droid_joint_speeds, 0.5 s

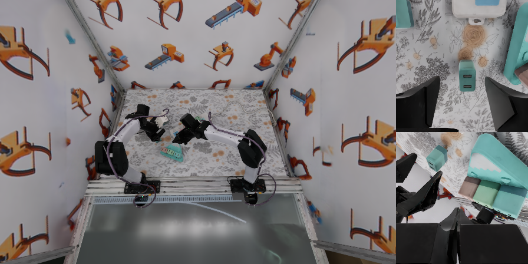R joints 53 105 77 -25 -14 102, 235 118 128, 16 61 -78, -65 -52 -55, 0. L joints -5 88 61 -45 20 51, 303 242 77, 24 -39 -89, -85 -53 0, 69. Camera -160 -4 943, 48 -2 -87, -2 -100 1

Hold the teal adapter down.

[0.00, 0.00, 0.00, 0.00, 0.00, 0.00, 1.00, -0.10, -0.16, 0.14, -0.35, 0.05, 0.32, 0.48]
